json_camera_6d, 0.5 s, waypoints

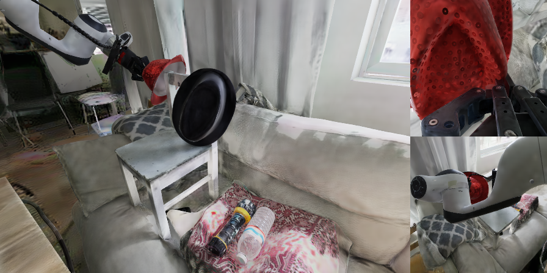R -224 -245 865, 76 60 22, -59 53 61, 6. Camera 658, -6 -89 -46
{"arm": {"position": [-0.224, -0.245, 0.865], "rotation": [-0.249, 0.597, -0.763, -0.595, 0.527, 0.607], "gripper": 0.006}}

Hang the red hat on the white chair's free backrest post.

{"arm": {"position": [-0.221, -0.226, 0.866], "rotation": [-0.254, 0.580, -0.774, -0.648, 0.492, 0.582], "gripper": 0.007}}
